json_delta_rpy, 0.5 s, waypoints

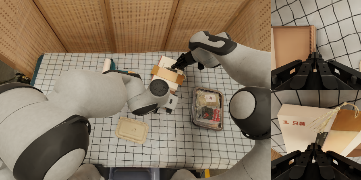R 654 -211 65, 0 56 -83, -98 18 12, 1. L 401 -109 59, 9 -14 -99, -93 34 -14, 1. Camera 164 18 871, 36 1 -93, 5 -100 1

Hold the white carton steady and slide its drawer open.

{"right": {"position": {"x": -2.9, "y": 0.9, "z": -5.0}, "rotation": {"roll": -0.1, "pitch": 0.4, "yaw": 0.5}, "grip": 0.00}, "left": {"position": {"x": -22.4, "y": 11.7, "z": -5.0}, "rotation": {"roll": 0.6, "pitch": 1.1, "yaw": 0.3}, "grip": 0.00}}
